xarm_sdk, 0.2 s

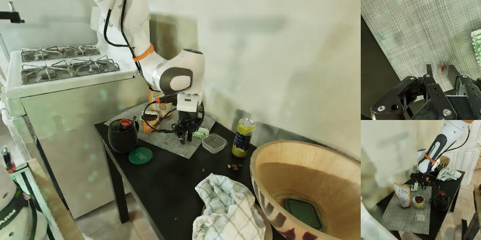R 563 -4 25, -3 -1 -100, 99 -15 -3, 31. Camera 102 -418 505, 61 59 -53, 72 -70 4
arm.set_servo_cartesian([563.5, -4.3, 24.5, -178.3, 0.6, 81.3])
arm.set_gripper_position(300)

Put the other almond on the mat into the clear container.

arm.set_servo_cartesian([569.6, -4.9, 14.6, -179.9, -0.1, 80.0])
arm.set_gripper_position(302)
